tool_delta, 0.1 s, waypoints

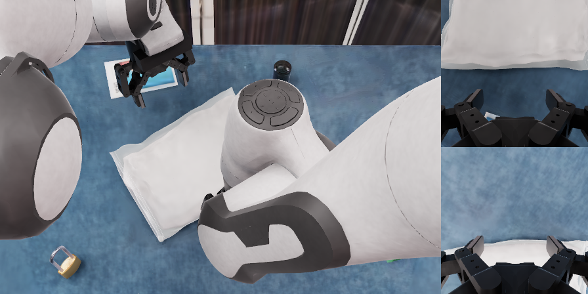R 35 741 306, -5 100 8, -84 0 -54, 85. L -110 742 528, 11 98 -17, -84 -1 -55, 85. Camera 817, 0 88 48, 100 0 0

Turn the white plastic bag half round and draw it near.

R503500500499500499500 L500500500500500501499
